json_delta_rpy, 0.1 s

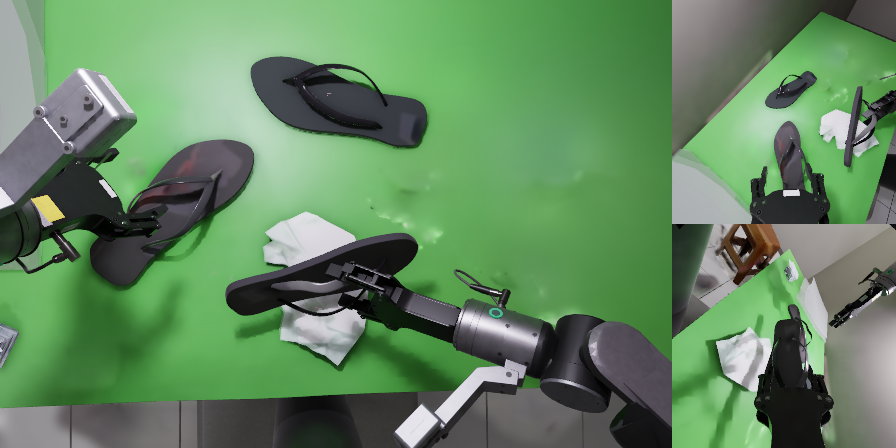R 239 -30 100, 26 82 -50, 60 27 75, 59. L 357 199 151, 28 -36 -89, -79 -62 0, 70. Camera 302 32 689, 2 -9 -100, -1 -100 9

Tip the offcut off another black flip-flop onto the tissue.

{"right": {"position": {"x": 0.6, "y": -2.8, "z": 2.1}, "rotation": {"roll": 0.0, "pitch": 1.3, "yaw": -0.4}, "grip": 0.27}}
